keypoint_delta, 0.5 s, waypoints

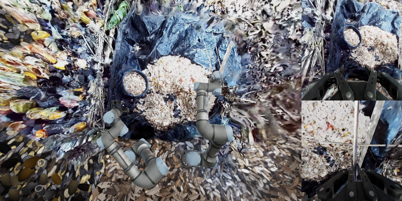R 477 1686 611, -1 100 -9, 99 -1 -14, 14. L -311 1453 385, 11 89 44, 99 -9 -6, 74. Camera 1970, -5 95 30, 100 5 0

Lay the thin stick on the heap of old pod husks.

R392395479406463532374483538 L566514711590428417683493434
